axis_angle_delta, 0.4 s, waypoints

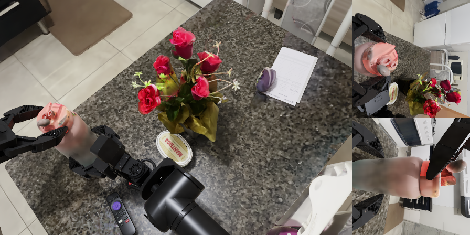R 416 162 120, 46 85 -26, 88 -48 1, 90. L 432 173 239, 67 -52 -54, -62 -79 -1, 79. Camera 127 -206 810, 47 12 -88, 5 -99 -11

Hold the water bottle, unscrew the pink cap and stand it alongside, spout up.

right position: 0.0 0.0 0.0; rotation: -0.18 0.41 0.89 0.2; gripper: 7.8
left position: -0.1 0.0 0.0; rotation: -0.02 0.03 1.00 18.0; gripper: 3.8
